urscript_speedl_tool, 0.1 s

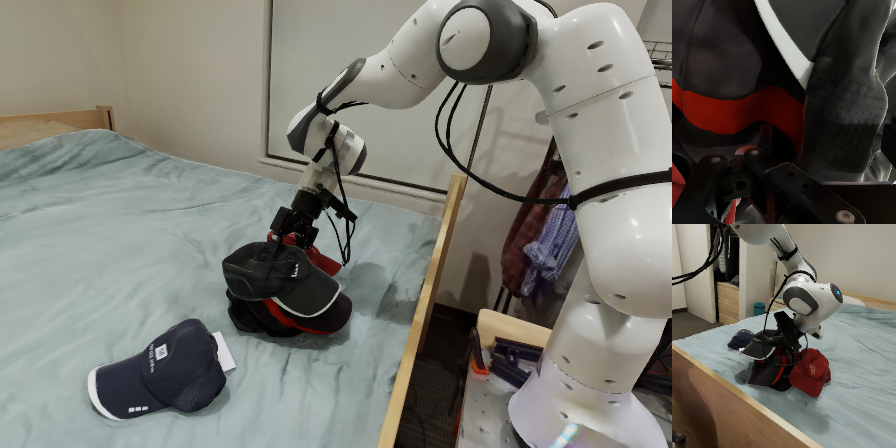R -87 431 752, -34 79 -50, -51 -61 -61, 80. Camera 565, 4 41 91, 100 -9 0

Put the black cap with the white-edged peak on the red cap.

speedl(in_tool([0.004, -0.002, 0.001, 0.00, 0.00, 0.00]), a=5)
rq_move(24)
